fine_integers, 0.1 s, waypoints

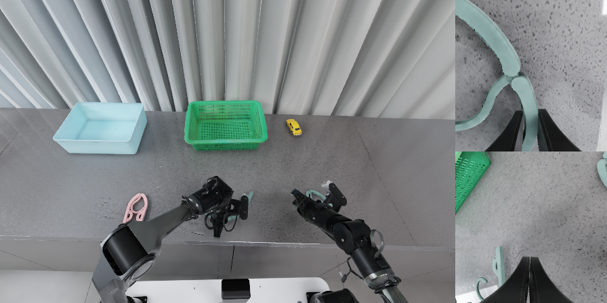R 265 -224 131, 68 23 -70, -43 -65 -63, 0. L 255 23 33, 3 0 -100, -100 9 -3, 12. Camera -47 16 788, 63 -3 -78, -2 -100 2
26508,-22416,13068,-23424,9078,-8080,0,25518,2307,3265,-21090,23038,-319,1153

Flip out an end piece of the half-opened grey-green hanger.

28777,-16965,10159,-23220,12703,-2196,0,24906,1824,2718,-15514,26999,-140,0
